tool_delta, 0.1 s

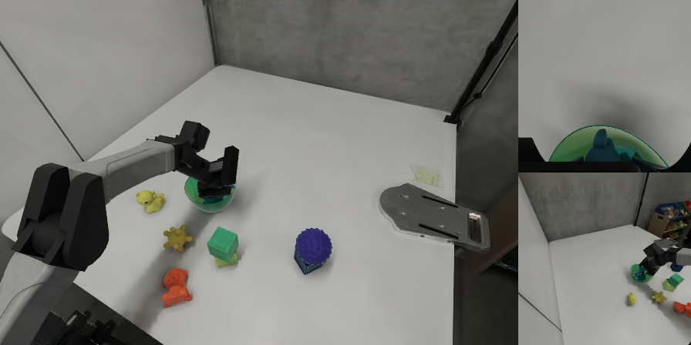R -133 594 515, 54 80 25, -8 35 -93, 55. Camera 668, -2 72 69, 100 3 0

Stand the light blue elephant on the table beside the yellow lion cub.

R499497506502498500501
